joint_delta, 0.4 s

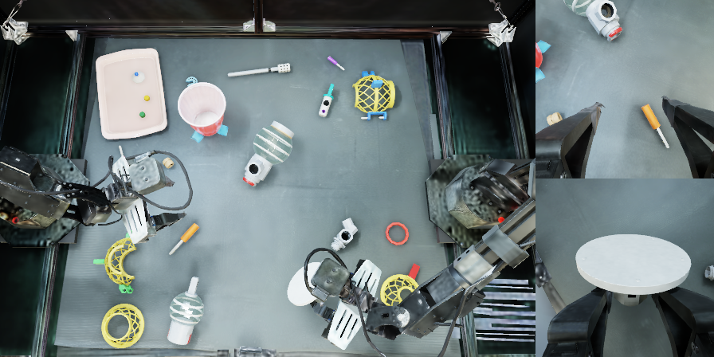R joints 44 5 29 -44 49 106, -197 -120 89, 20 52 -83, 85 -51 -12, 32. L joints -21 -24 55 51 32 -82, -25 157 130, 19 -65 -73, -93 -36 9, 56. Camera -207 -15 934, 27 -1 -96, 0 -100 1

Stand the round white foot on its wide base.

R422539353660641629468 L346696327589745502495
